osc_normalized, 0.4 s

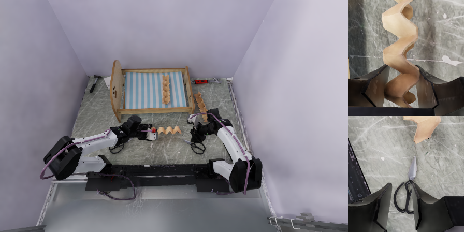R 176 -183 108, 11 68 -72, 93 -32 -16, 33. L 226 72 71, 34 -69 -64, -88 -1 -47, 43. Camera -193 -20 974, 51 -5 -86, 0 -100 6

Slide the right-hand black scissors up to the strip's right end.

[-0.087, -0.152, -0.088, -0.025, -0.118, -0.128, 0.26, -0.002, 0.022, -0.067, 0.007, 0.188, 0.027, 0.06]
